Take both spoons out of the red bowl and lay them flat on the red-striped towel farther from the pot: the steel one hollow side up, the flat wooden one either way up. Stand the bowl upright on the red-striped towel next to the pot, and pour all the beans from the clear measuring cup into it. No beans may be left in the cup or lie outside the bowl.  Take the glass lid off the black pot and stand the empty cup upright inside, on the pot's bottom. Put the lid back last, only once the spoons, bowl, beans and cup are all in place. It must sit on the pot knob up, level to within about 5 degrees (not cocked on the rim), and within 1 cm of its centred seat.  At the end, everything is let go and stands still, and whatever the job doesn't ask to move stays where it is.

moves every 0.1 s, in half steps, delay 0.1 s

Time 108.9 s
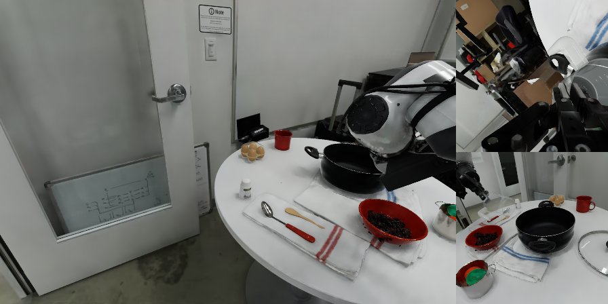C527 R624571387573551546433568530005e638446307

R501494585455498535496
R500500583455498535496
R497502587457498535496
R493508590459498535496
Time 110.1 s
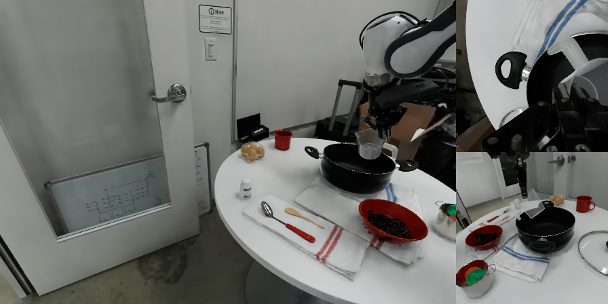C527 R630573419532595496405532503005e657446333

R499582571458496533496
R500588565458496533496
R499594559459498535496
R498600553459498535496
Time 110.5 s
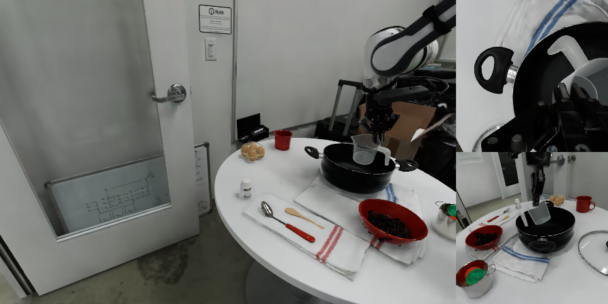C527 R632582426516596477401516499005e661455346

R497600545463498534496
R492582538472496527496
R489576532479496521496
R485566524483496519496
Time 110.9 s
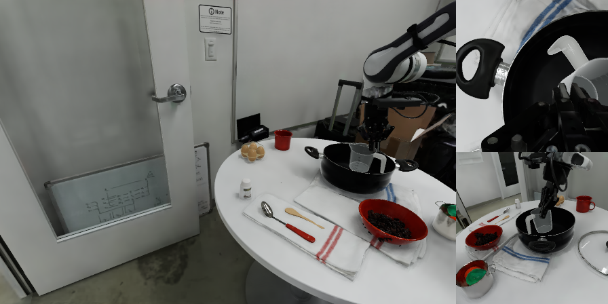C527 R634592430502592461400502499005e666469357

R485562520484496517496
R489552518488496514496
R493550517491496509496
R494546513493496507496
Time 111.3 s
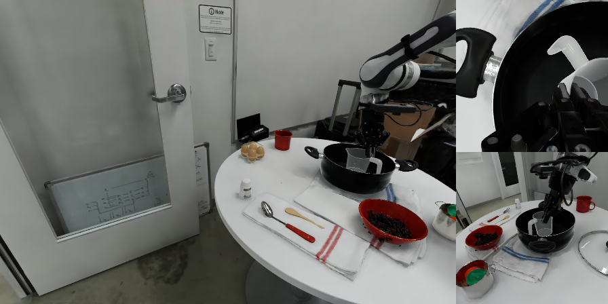C527 R633598432496589456400496500005e668477361

R494544511495496507496
R493544509495496507496
R495540509495496507496
R497538507497496505496
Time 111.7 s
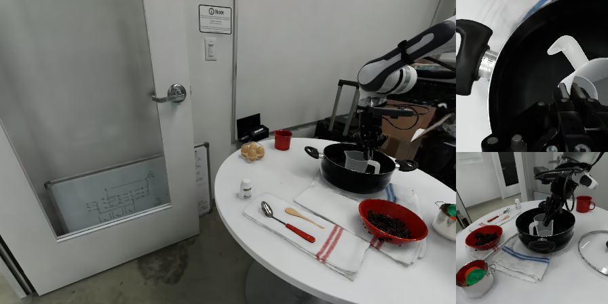C527 R633601432495589454400494500005e668481363

R497538507497496505496
R497534507497496505496
R497530507497496505496
R497526507497496505496
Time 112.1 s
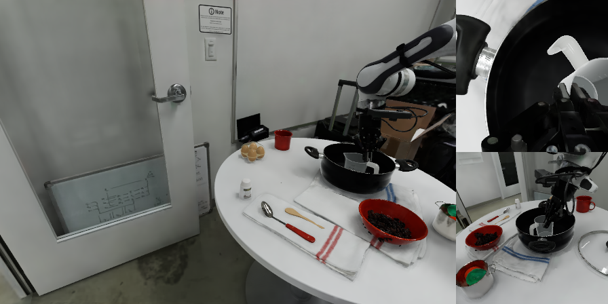C527 R633603432495589454400494500005e668483363

R497524505497496505496
R497524505499496504520
R499524504499496504520
R499522504499496504519
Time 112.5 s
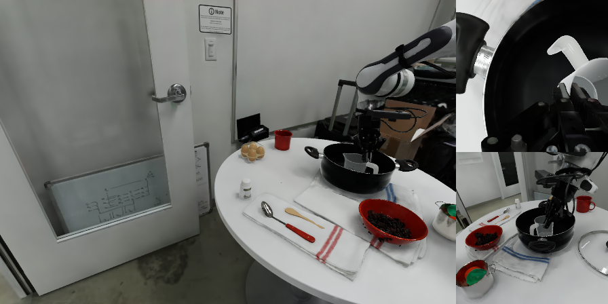C527 R632604432495588453400493499010e668484364

R501516506498498502510
R501508506
R501500506
R503496504
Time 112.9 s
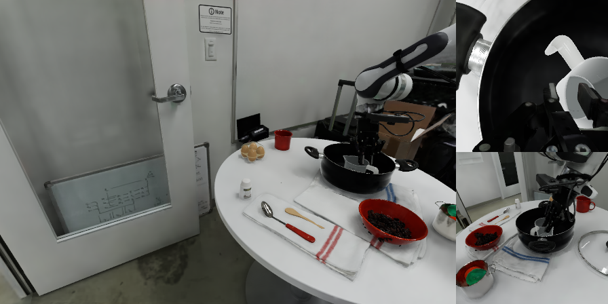C527 R632607433493588452400492498025e668488365

R502496500
R502496498
R501498496
R501498496
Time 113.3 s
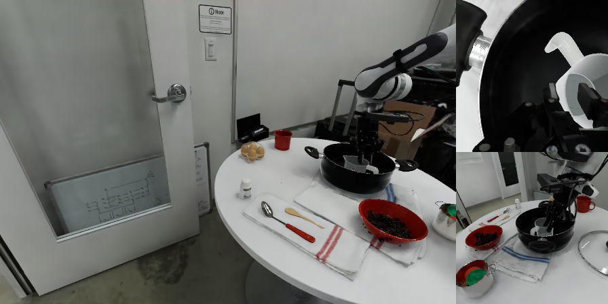C527 R632606434493588452400492498025e668488365

R501498496
R501498496
R501498496
R499498496
R501498496
R501498496
R501498496
R502498498
R502496498
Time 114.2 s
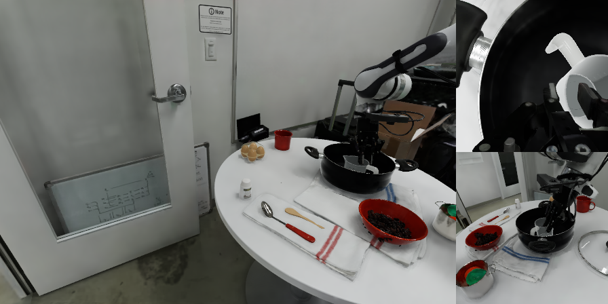C527 R632607433494588452400492498025e668488365

R500496500
hold
hold
hold
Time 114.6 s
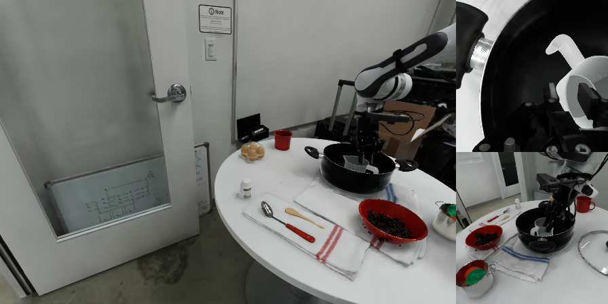C527 R632606433494588452400492498025e668488364

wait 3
R501486510
R501470518502500500500
R507448535510498500500
R514432551516498500500
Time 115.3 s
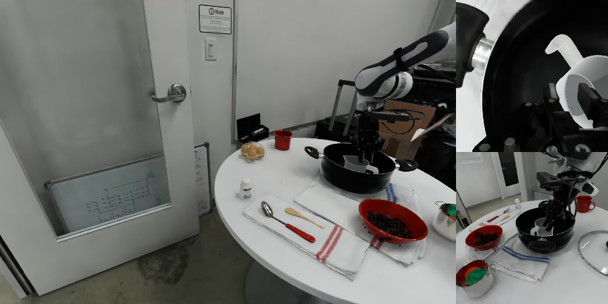C527 R632604434494588453400492498025e668486364

R524428565526496500513
R534434576534494499513
R546454578538492498526
R554470579536490497517
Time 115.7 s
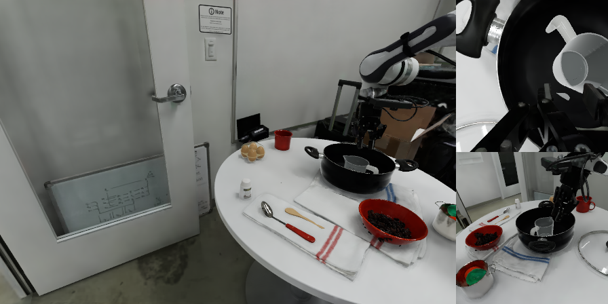C527 R634594444493593465400491497037e669480363

R558480578536490497514
R545492554526492496508
R545500556524492496511
R546506564524492496511
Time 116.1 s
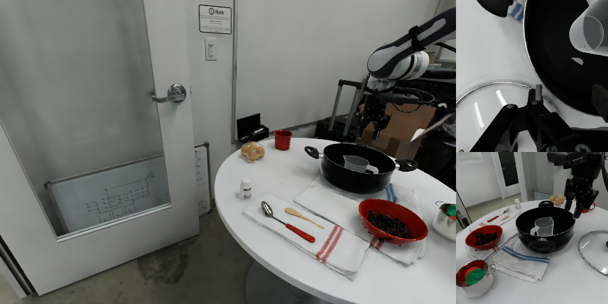C527 R641590455494598480400493494053e671475361

R552510577528492498510
R555516585530492497508
R558526588530490497508
R556534589530490497508
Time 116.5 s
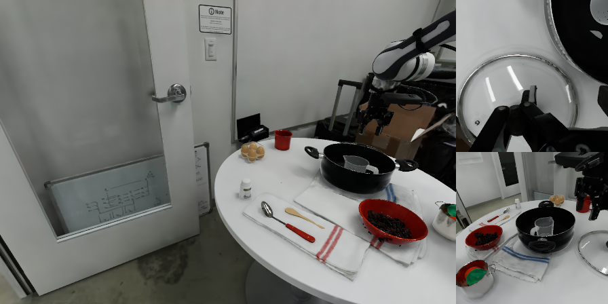C527 R648590465495600492400494492067e673475362

R550548590534490497500
R543554586534490497500
R536556577532490495500
R528550563526492496500
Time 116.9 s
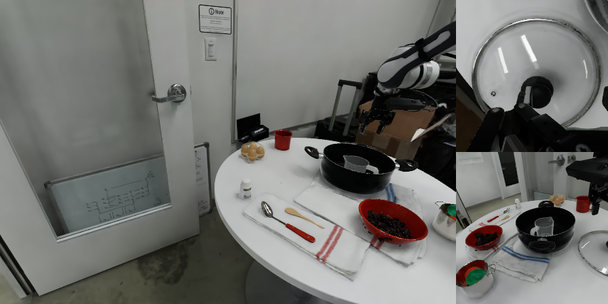C527 R656594476495600508401496489072e675478364

R518546552524492496500
R513542545520492497500
R508538539518492497500
R507536533514492498500
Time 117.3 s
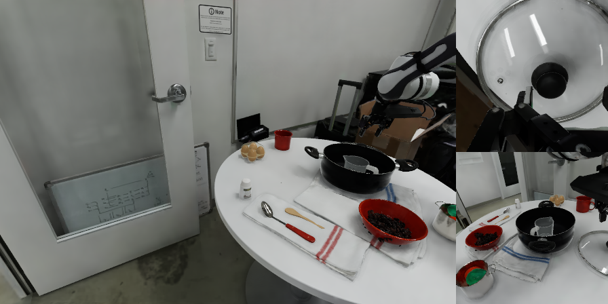C527 R659599482496598518401498488072e676482365

R504532530514494498500
R504524524510494499500
R501524522508494499500
R499526520508494497500
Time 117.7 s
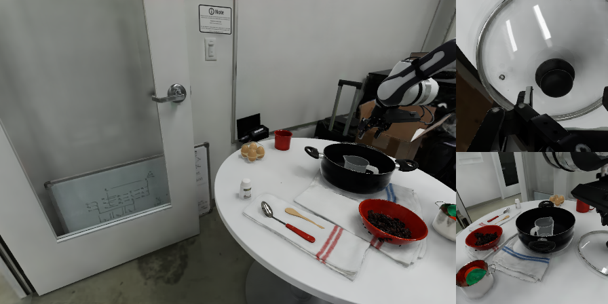C527 R660602484496597522401499487072e676484366

R499528522508494497500
R497530523506494499500
R497526521506494499500
R497520521506494499500
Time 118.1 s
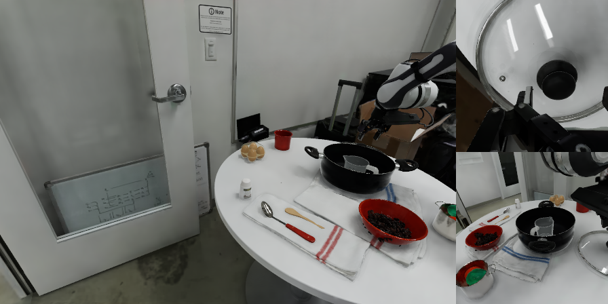C527 R661604484496597523401499487072e676485366

R497514523506494499500
R495512521504494499500
R497512521504494499500
R497514521504494499500
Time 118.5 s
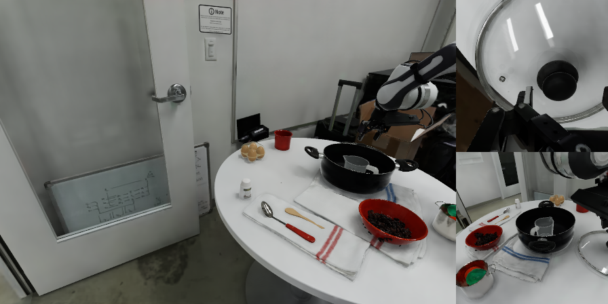C527 R661604484496597524401500486072e676486366

R496514517
R496510515
R496506511
R497500507
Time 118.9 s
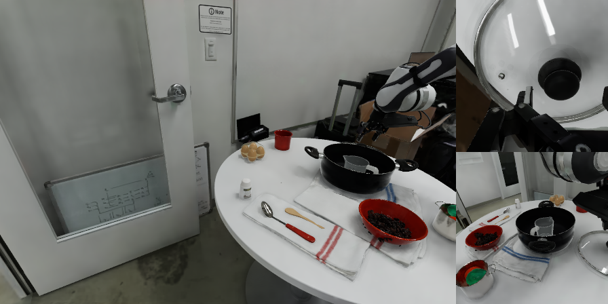C527 R661606486496597525401500484072e677489367

R496496503
R498496498
R499496496
R499498494
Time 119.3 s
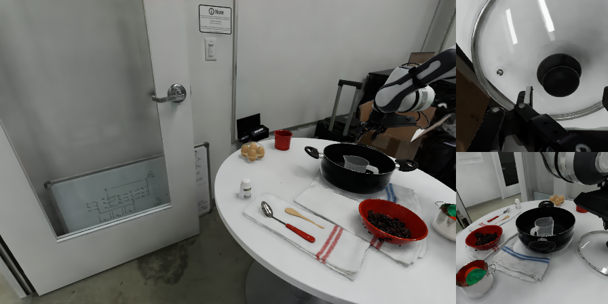C527 R660606487496597526401500484072e677490367

R501498494
R501498494
R501498494
R501498494
R501498494
R502514500
R503528506
R504542512500502500493
R503556518500502500493
R501550522500502500494
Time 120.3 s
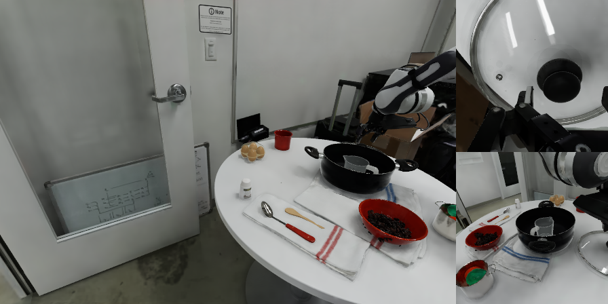C527 R661609486496597525401500484067e677492368

R500542524
R499526520
R499514518
R500506514
